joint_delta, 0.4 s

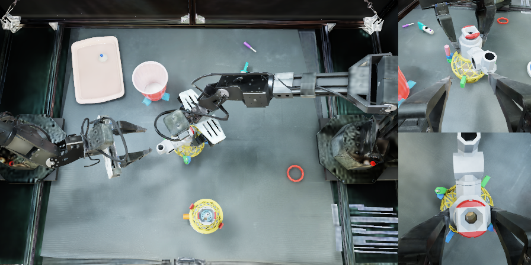R joints -11 12 12 27 45 -58, 17 9 108, -26 42 -87, 84 54 1, 46. L joints -23 -14 65 -60 -43 36, -8 117 140, 25 -90 -36, -96 -28 1, 44. Camera -207 -15 934, 27 -1 -96, 0 -100 1

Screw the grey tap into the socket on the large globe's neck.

R453587362555711188454 L500500500500500500501
